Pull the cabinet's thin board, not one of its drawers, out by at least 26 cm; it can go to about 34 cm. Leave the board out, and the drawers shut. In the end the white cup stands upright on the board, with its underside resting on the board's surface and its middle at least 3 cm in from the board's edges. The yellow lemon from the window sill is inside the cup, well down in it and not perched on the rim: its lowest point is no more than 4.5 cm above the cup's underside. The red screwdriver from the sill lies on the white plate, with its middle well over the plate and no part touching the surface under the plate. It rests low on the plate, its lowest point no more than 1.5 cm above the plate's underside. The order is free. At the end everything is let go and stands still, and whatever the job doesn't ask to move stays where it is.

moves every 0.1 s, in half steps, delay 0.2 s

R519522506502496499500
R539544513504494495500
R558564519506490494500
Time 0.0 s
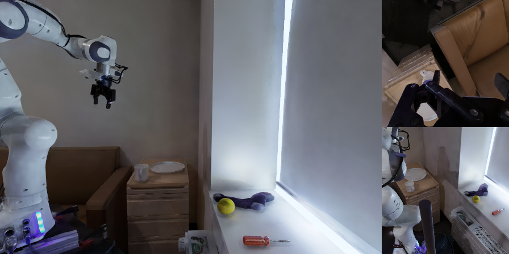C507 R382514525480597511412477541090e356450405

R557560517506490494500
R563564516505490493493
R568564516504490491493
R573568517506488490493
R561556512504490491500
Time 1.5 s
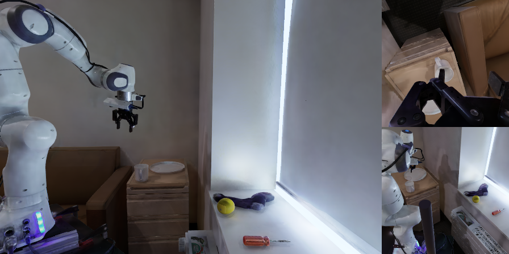C507 R409547534486597519405482525075e365449420

R568566520506488490500
R558556514505490493500
R559560516506490494493
R561560520508490493493
R565564524509488495493
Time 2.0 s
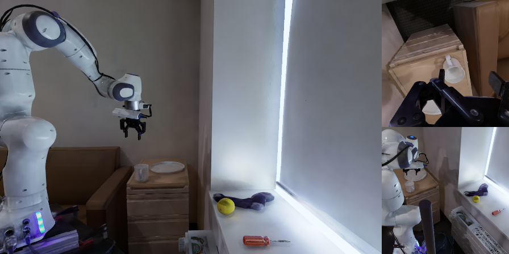C507 R420559536490597520403486519075e370450428

R554552523507490496500
R557556526507490496500
R560556531509490495500
R566562535512490496500
R559552529510492497500
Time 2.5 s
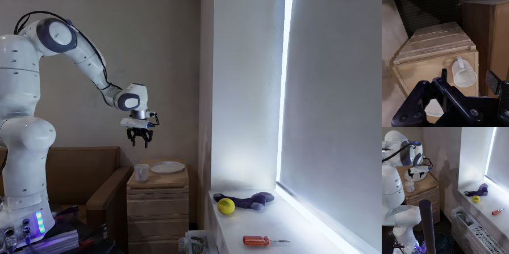C507 R429570538493597522401490512068e376452436

R562556530507492496493
R564558531509490495493
R569562535511488494493
R560552531509490495500
R560556531509492495500
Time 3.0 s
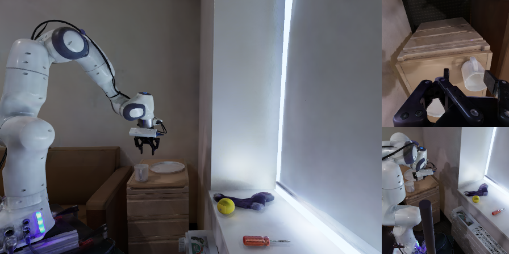C507 R439581541495596526400493507062e382457445

R560558536510490497500
R564562538512490496500
R557554533510492497500
R554550532510492497493
R547542532508492498493
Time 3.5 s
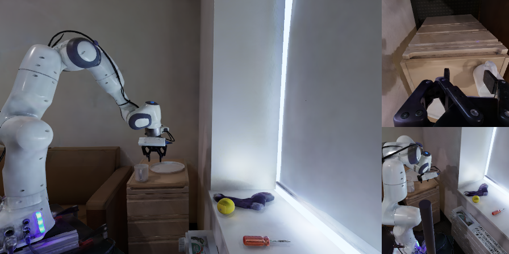C507 R449593544496596529400496500061e389463453

R539534531508494498493
R536528528508494498500
R530522527508496498500
R527518524508496498500
R523514522508496498500
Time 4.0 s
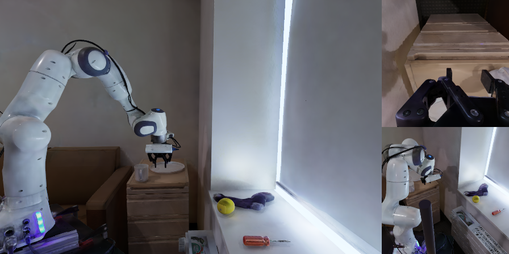C507 R456601546497595530400498497054e395469458

R522512520508496498500
R521512518508498498500
R521512518506498499500
R518508517506498499500
R514504517507498501500
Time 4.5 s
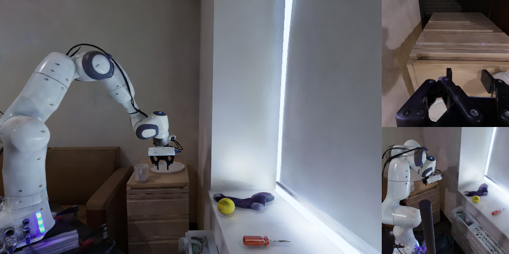C507 R459604547498595531400499495054e398471460

R511500517507498501500
R509498516507500501500
R508496514
R508496514
R506498511
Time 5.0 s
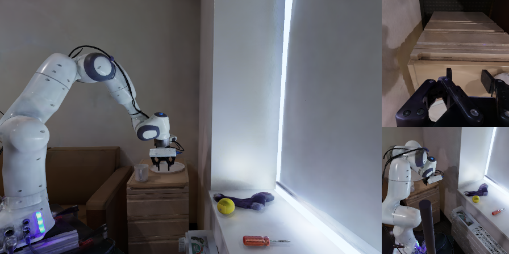C507 R460605548498595532400500494054e399473461

R506500506
R504502503
hold
hold
hold
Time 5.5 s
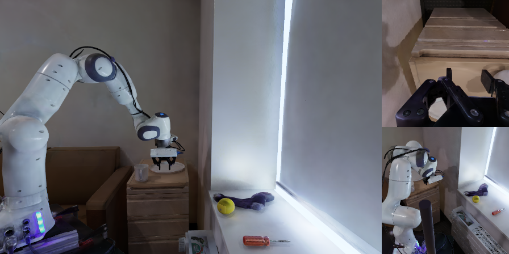C507 R461605550498594534400500494054e401473461

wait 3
R522516506
R546534514
R562546519
R576560523
R582566526
R578564526
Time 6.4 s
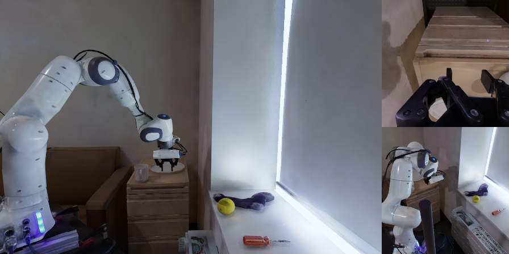C507 R466608551498594535400500495054e403477462

R579562528
R579560528496496500500
R576556527496496500500
R573564526494494501500
R569568527493494499500
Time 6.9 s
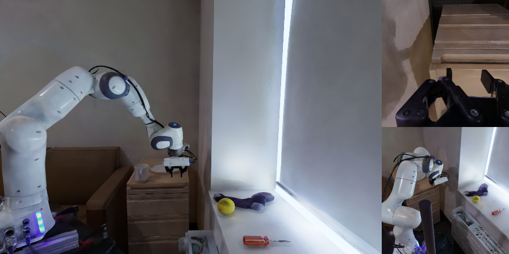C507 R479619556499593536400500496054e412491467

R562568526493496499500
R547554520495496498500
R530550518493496499500
R519544515493496499500
R511538512493496499500
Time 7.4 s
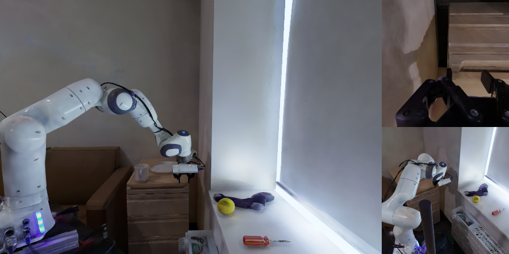C507 R490630560498593537400500496054e417505471

R508534511493498499500
R505530509493498499500
R503526510493498499500
R502522508491498500500
R500520509491498500500
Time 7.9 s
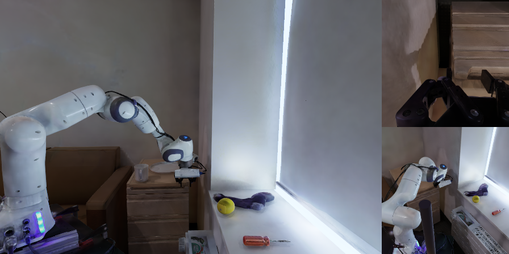C507 R492637563498593537400500495054e419514473

R499520507491498500500
R501518506493498499500
R501514502493498499500
R500510500491500500500
R500506500491500500500
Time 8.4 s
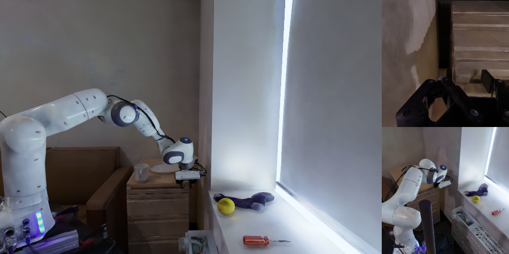C507 R492640564498593537400500495054e419517473

R497502499491498500500
R497502499491498500500
R496502497491498500500
R498502496493500499500
R501504497
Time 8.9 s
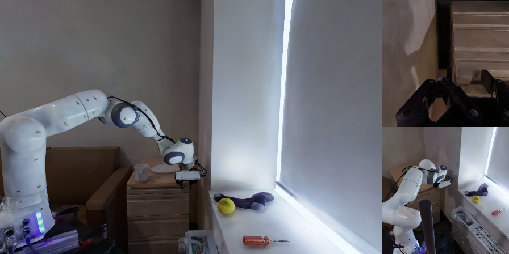C507 R492640565497593536400499494054e419518473

R501504497
hold
hold
hold
hold
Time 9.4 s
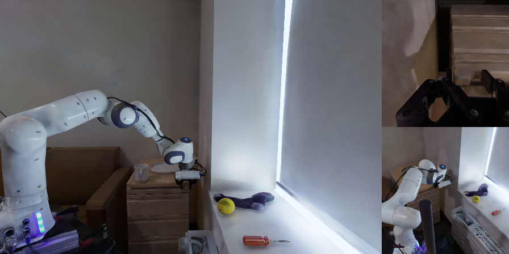C507 R492641564498594534400500494054e419519474

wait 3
R499498498500500500460
R499498498500500500460
R499498498500500500460
R499502498500500500461
R496504497500500500474
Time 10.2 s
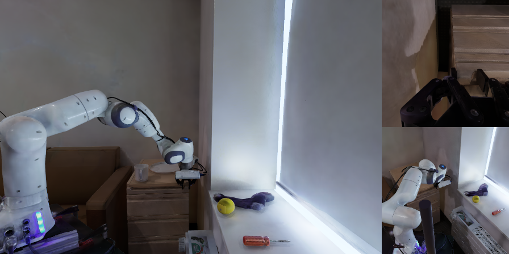C507 R493640564498594534400500494027e419519474

R496504497500500500474
R496504497500500500474
R496504497
R496504497
R496504497
R496504497
R496504468
R498504437
R500504411
R502504385
R502504369
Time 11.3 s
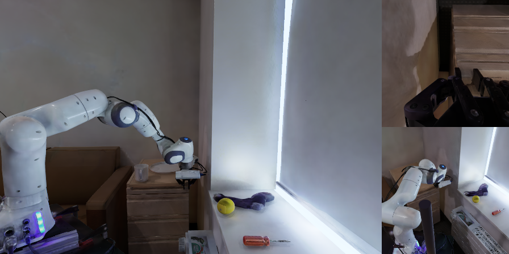C507 R493640563499594534400500495027e419517473

R503504362
R503504362
R503504362
R503504367
R501504368
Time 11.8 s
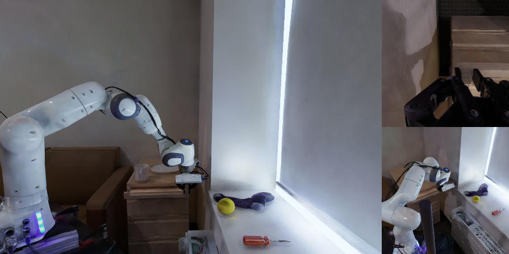C507 R494640546498594534400500495027e423508466

R502504369
R501504372
R501504372
R501504372
R502504374
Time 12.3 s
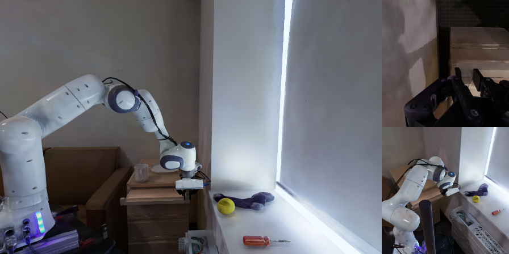C507 R495640527498594534400500494027e427501456

R502502374
R501502375
R502502381
R499502405
R499502419
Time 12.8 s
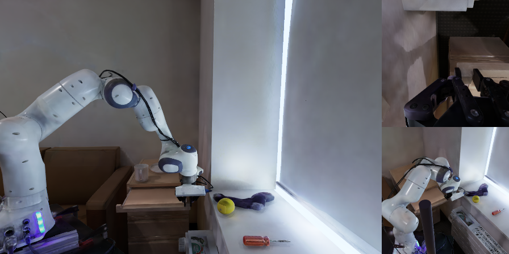C507 R496640509497594533400499494027e430496447

R499502430
R496502438
R496502443
R497502447
R497502452
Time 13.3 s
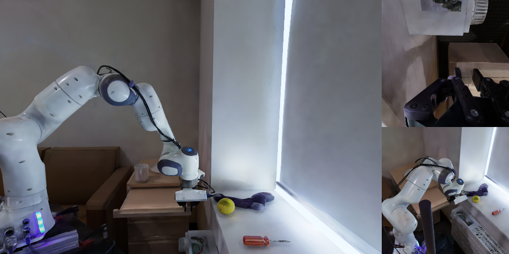C507 R497641497497594533400499494027e432493440

R496502454
R497502456
R495502457
R495502457
R496502463
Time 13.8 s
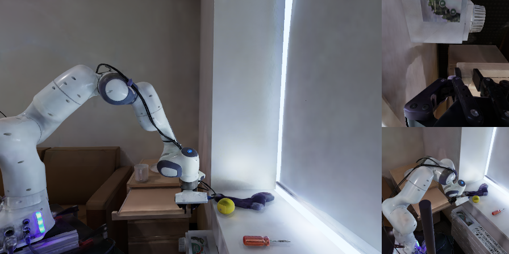C507 R497641493497594533400499494027e432492438

R495502469
R496502475
R495502478
R495502478
R495502478
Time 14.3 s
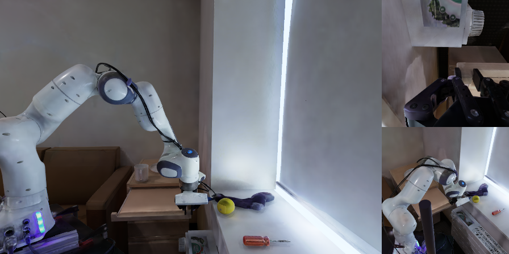C507 R497641490497594533400499494027e432492436

R495502478
R495502478
R494502480
R493502483
R494502485
R494502485
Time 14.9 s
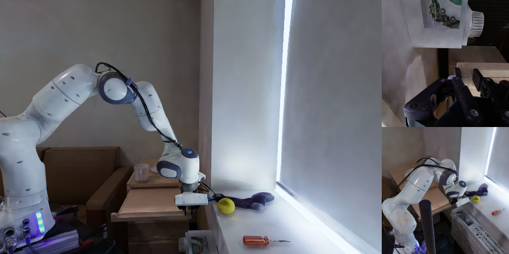C507 R497641489497594534400499494027e432492436

R494502485
R494502485
R494502485
R494502485
R494502485
R494502485
R494502485
R494502485502500499527
R494502485502500499527
R494502485500500500527
R496500488501500497521
R499496498501500497509
R503492505
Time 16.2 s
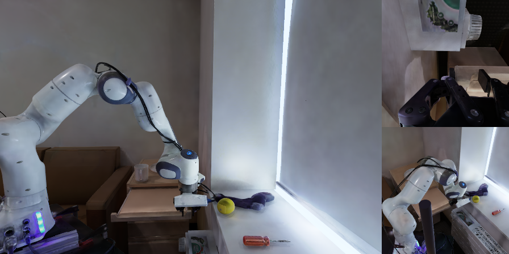C507 R496642487497594533400499494054e433492435

R501490511
R501490511
R502490508
R503492505
R503492501
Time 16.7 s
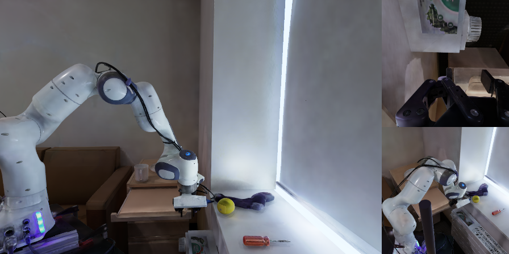C507 R496642487498594534400500494054e433492435

R502496499
R497450499496504502500
R494404497495508503500
R488360495491512505500
R479330491489514506500
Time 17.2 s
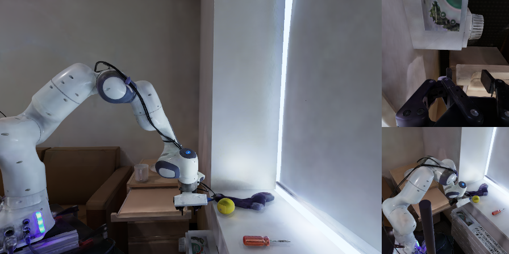C507 R497639488499594534400501495054e431489435

R468320492485514506500
R461324491483514507500
R438354515480516506500
R422384540480516506500
R414434555482514505500
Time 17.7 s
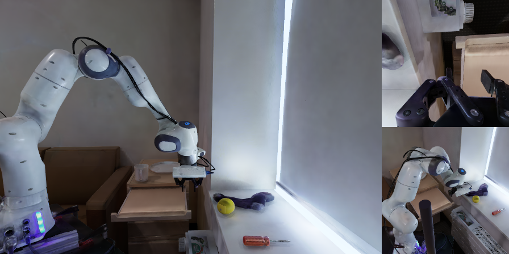C507 R497609491501595531400500503054e415472437

R415470562482512505500
R425494559484510504500
R451506536486508503500
R459506533487508500500
R463504536486510499500
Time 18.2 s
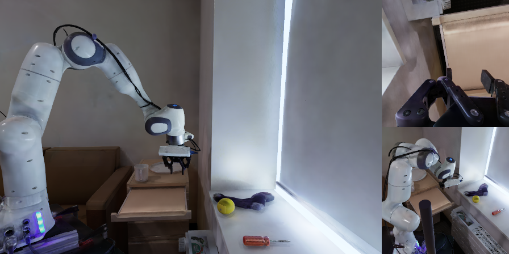C507 R482596505500597525401497511054e401462440

R459500547486510499500
R465498541489508497500
R462496548489508497495
R463496549489508497495
R461496555487510498495
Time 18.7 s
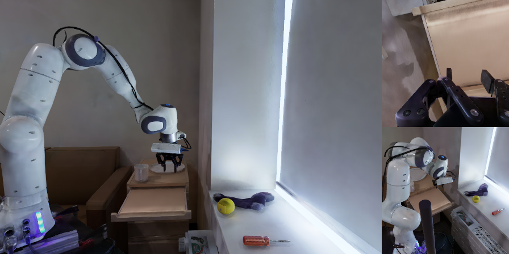C507 R472596515499598521401495515054e398462444

R470496546489508497500
R470494550489508497500
R469496553489508497500
R467496561487510498500
R475498550487508498500
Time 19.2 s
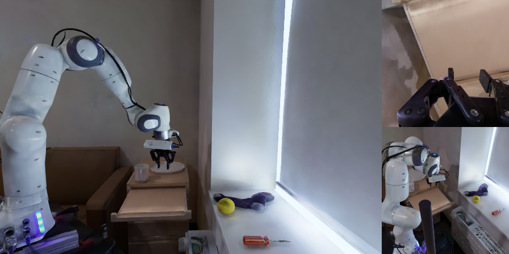C507 R462595526499598518402496520049e394462448

R473502555487508498500
R472504558487508498500
R470508566486510499500
R480512556487508498500
R480512561486508496500
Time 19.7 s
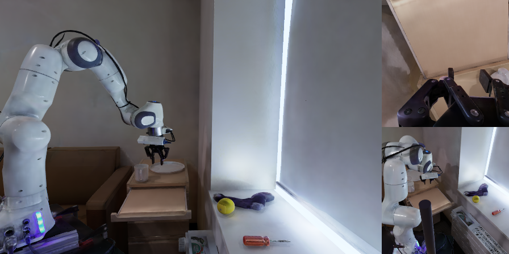C507 R452593537499599516403496524049e391463452

R480514563485508497500
R473512569485510497500
R482512560486508496500
R482512564486508496494
R481514565486508494494
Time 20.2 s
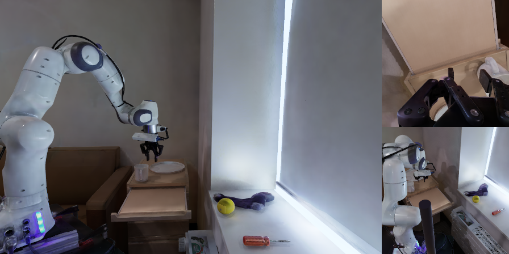C507 R441592550498599512404495529049e388465458

R477512571486510494494
R486514562487508493500
R483514566487508493500
R483514566487510493500
R481512570486510494500
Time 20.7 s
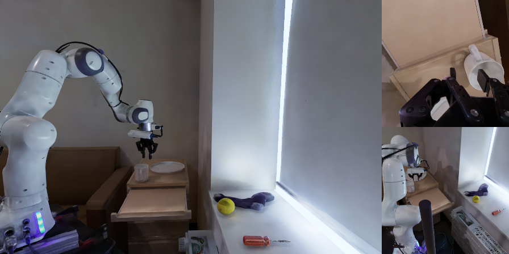C507 R432591561497600509405494532043e386468463

R488512561487508493500
R491514559486508491500
R498516551488508491500
R502516546488508491500
R507516539488506491500
